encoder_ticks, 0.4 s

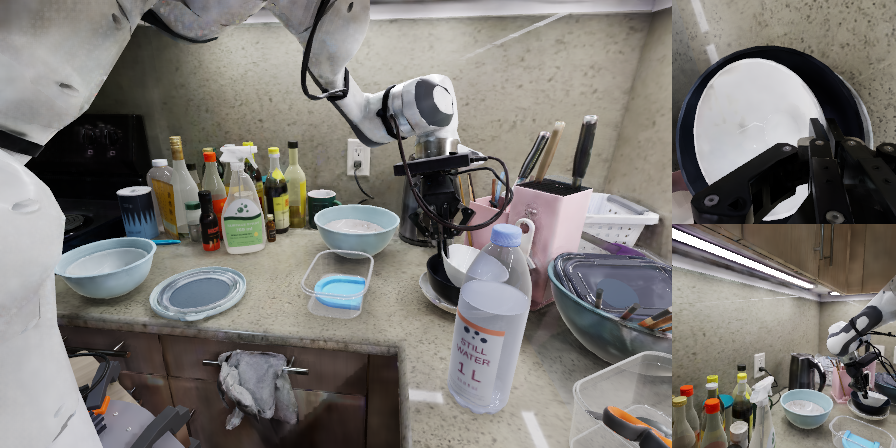R joints 5 40 -18 -86 -8 108 -11, 618 -167 103, -31 -27 -91, -15 96 -24, 5. Camera -10 -354 400, 76 54 -36, 58 -81 0
2109,2500,1849,1070,1954,3279,1926,5

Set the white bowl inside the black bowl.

2109,2518,1848,1073,1956,3308,1947,0
